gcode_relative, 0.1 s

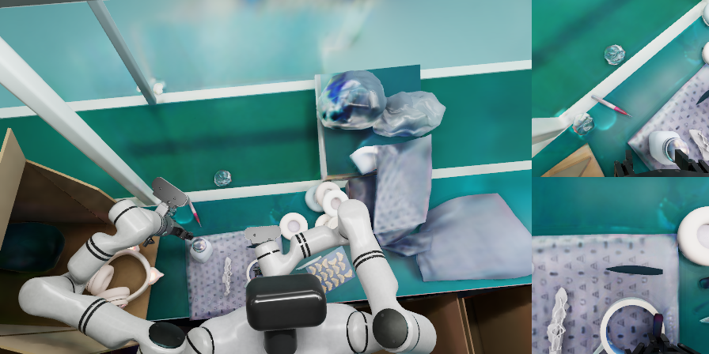R 174 6 68, 0 0 -100, 1 -100 0, 9. L 305 251 202, 13 -11 -98, -64 -77 0, 60. Camera 59 18 1272, 33 -2 -94, -9 -100 -1

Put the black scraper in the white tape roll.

T1 G91 G1 X0.0 Y3.3 Z-6.0 A0.0 B0.0 C-0.1 S0.0
T2 G91 G1 X0.0 Y0.0 Z0.0 A0.0 B0.0 C0.0 S60.1
